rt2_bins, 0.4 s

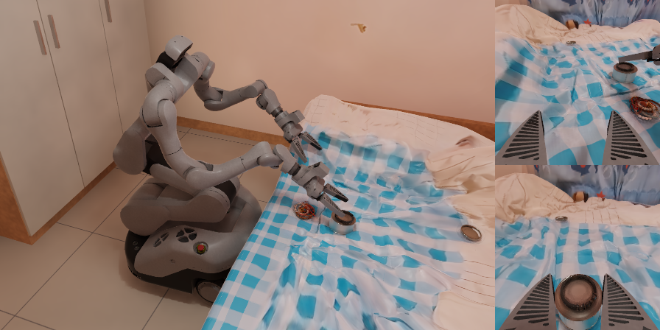R 708 -76 113, 83 -1 -56, -1 -100 0, 88. L 526 228 140, 75 -28 -60, -34 -94 0, 119. Base. Camera 759 -1527 1274, -25 79 -56, 95 30 0

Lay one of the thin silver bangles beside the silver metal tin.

0 95 118 116 125 123 123 64 128 128 128 128 128 128 2 128 128 128
